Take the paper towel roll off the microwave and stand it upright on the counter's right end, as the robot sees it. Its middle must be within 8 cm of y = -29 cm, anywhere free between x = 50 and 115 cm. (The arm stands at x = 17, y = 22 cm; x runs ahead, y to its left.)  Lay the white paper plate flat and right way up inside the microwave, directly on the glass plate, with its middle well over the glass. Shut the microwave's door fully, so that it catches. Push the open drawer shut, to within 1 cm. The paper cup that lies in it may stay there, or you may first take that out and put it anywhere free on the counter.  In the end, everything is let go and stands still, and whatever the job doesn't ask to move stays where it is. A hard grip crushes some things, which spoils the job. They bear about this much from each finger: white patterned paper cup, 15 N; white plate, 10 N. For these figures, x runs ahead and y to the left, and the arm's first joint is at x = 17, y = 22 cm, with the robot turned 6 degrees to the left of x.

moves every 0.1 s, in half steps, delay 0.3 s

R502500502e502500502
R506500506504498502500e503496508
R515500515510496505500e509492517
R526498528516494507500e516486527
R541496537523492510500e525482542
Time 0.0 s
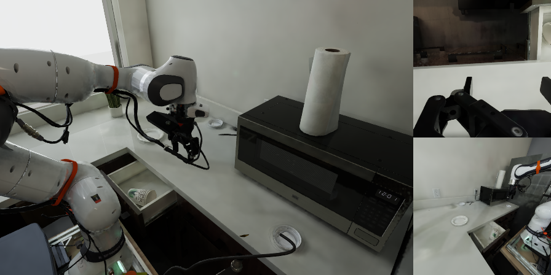C532 R477633423496600491436504577088e388551353

R559492546529492512500e534476553
R576488552533492510500e548472564
R596488553537490509500e559470568
R614486552542490507500e571470573
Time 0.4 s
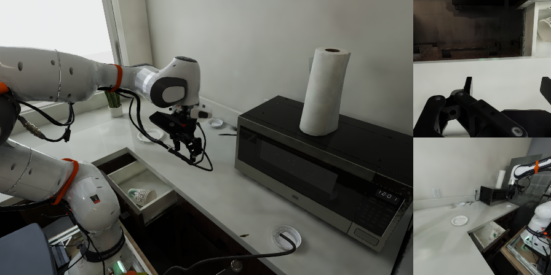C532 R479633426494600498434498575088e390549355

R635486548546492503500e583472574
R656486539548494498500e593474571
R675488527549496492500e603478568
R692490512547498483500e612484560
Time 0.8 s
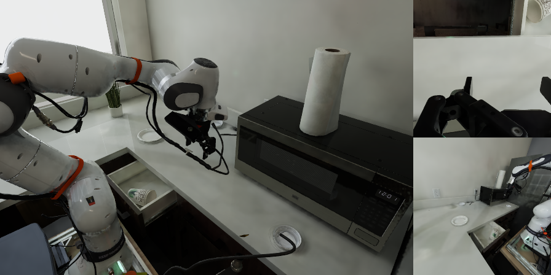C532 R491632433490598517431481570088e396546363

R705492493546502477500e620490553
R717494470544506471500e625496543
R725500444541510467500e630504534
R729504416535512462500e631510522
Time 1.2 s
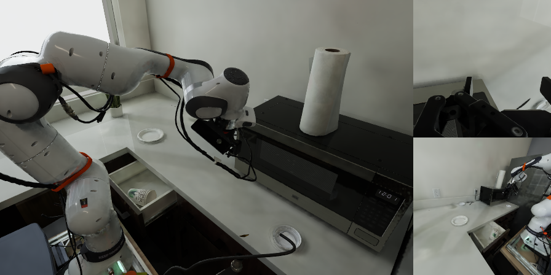C532 R515631436495592540429469563088e408543372

R726512392529516458500e632518510
R718518370523520456500e628524499
R708524349517524455500e623528489
R691530331511526457500e618534482
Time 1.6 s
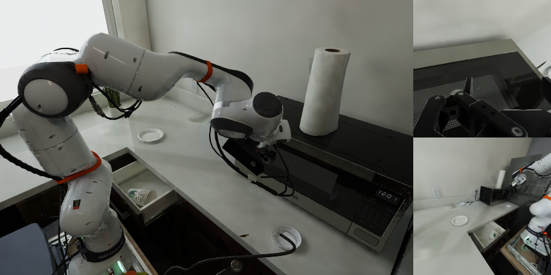C532 R545631426513581557428468562088e424543376

R674536320505526458500e610538474
R654538317501526460500e603540465
R633542321497526464500e593542463
R613542330494526468500e581540460
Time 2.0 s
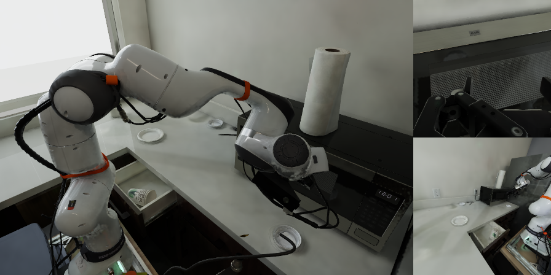C532 R570635406534571561430476568088e438546376

R594540342492524471500e569538461
R578534359492522475500e559536464
R563528382491520479500e548532467
R549520409491516483500e538526475
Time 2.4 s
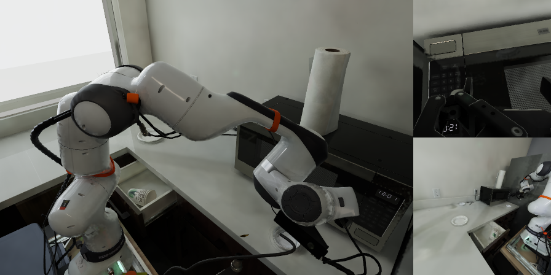C532 R590644374557563553439489579088e452552370

R538510441493510487500e525518482
R528500468497506492500e517512489
R523494486498502494500
R521492493498502494500
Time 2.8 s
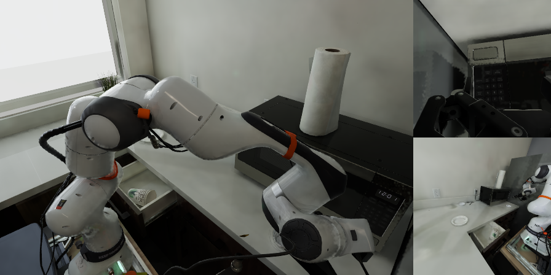C532 R596649356566561544446497584088e458555366

R517492493498502494500
R517494493498502494500
R515494493498502494500
R512496495
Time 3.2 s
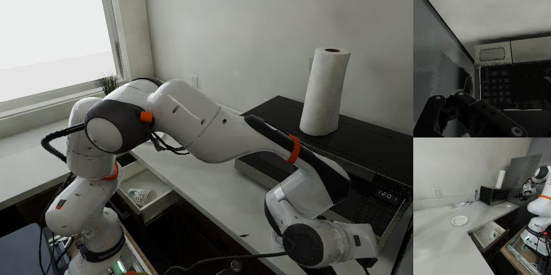C532 R597650354567560543447498585088e459556365

R508498495
R504500496
hold
hold
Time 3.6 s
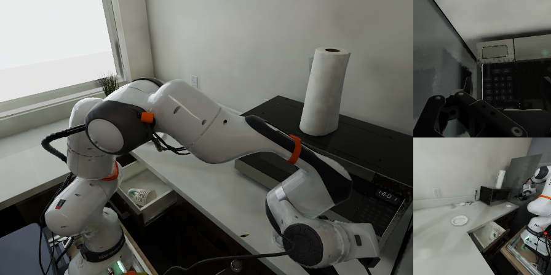C532 R599649353569559543448499585088e460557365

hold
hold
R517520509500500502472
R537542519498500502472
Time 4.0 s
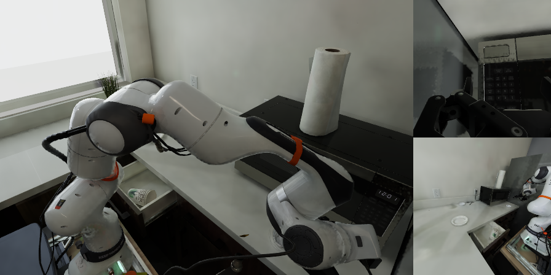C532 R599649353569559542448500585088e460557364

R552562524498500504460
R564574529498500504460
R570578529498500504460
R572576529498500504460
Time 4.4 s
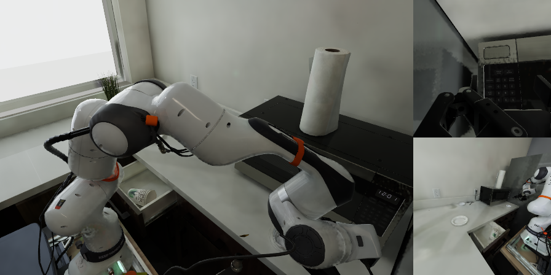C532 R601651354569559542448500585070e462559364

R574574531498500504460
R574570533498502502466
R573566537498502502475
R569558537500502502486
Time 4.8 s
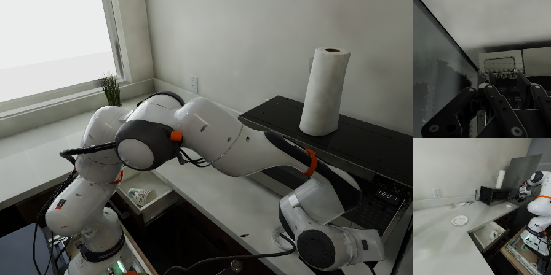C532 R609663358567561542447499585029e471566364

R556542530
R552528528
R546516527
R540508527
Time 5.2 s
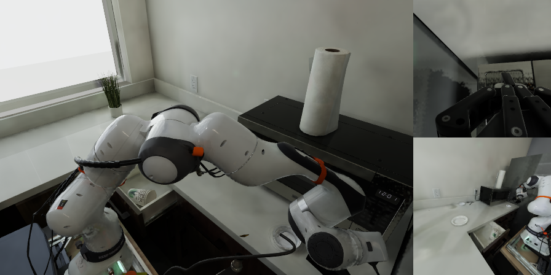C532 R618672364567561542447500585000e480575365

R530506524
R524506522
R521506520
R519506517
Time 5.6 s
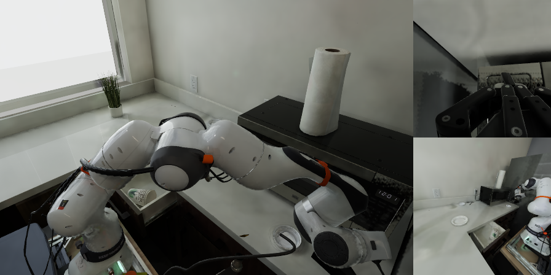C532 R624675367568560542448499585000e484580366

R519506519
R519506519
R517508519
R513508517496500504500
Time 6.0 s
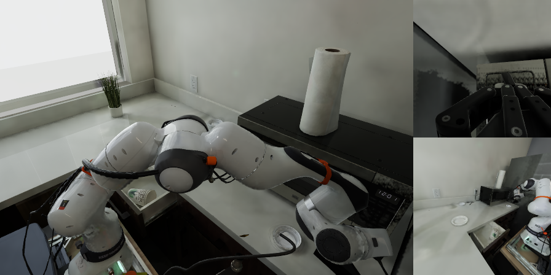C532 R627675369568560542448499585000e485583367

R511506515
R509504515
R507504515
R505502514
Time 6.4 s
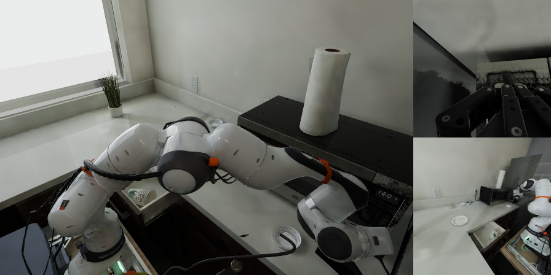C532 R628676370568560542448499586000e486584367

R505502514
R503502512
R501502510
R501502508
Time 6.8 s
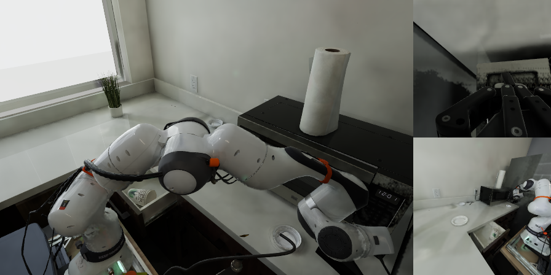C532 R629676371568560541449500586000e486585367

R500502504
R500502504
R500502504
R500502504
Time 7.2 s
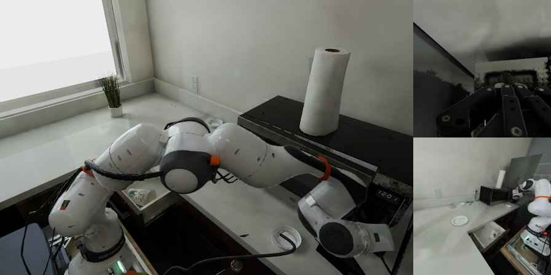C532 R629676372568561541449500586000e487585368

R500502504
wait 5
R479488482
R461476461
R442466442
R438462439
R427452432
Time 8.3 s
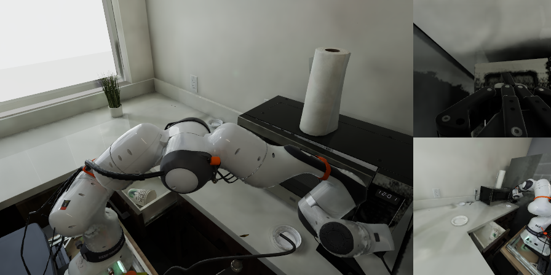C532 R629676372568562541448500586000e487585369

R417446430
R407444425500498502500
R414452436
R412422445493500508500
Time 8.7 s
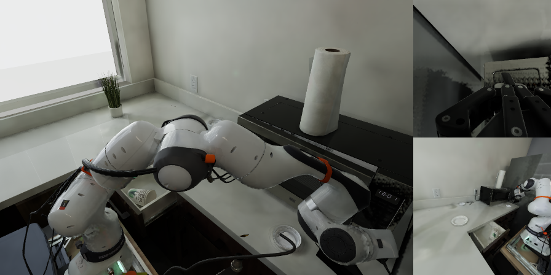C532 R626673365567562541449499586000e484581366

R409394453489502515500
R410360467486506523500
R413338478486510527500
R425380488490508521500
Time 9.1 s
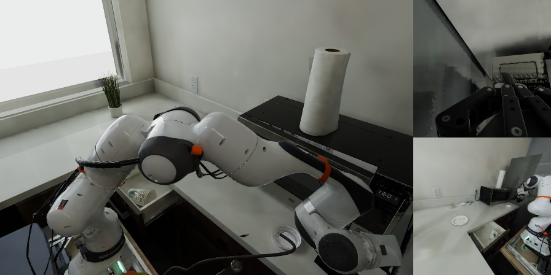C532 R620667357567562540449499586000e479575364

R426386495492510522500
R424390492490512527500
R426378503488514531500
R430360519488516531500
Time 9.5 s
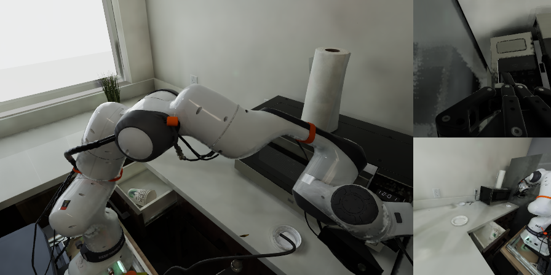C532 R614643354560573533451501587000e469563368

R439354546490518531500
R447360560490520531500
R453370571490522529500
R461376573488522529500
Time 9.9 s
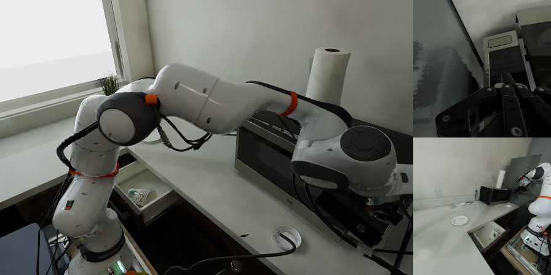C532 R606626358550583524456500590000e461557372

R471418544492516522500
R483454511495510512500
R491488483498506506500
R496504470498504504500
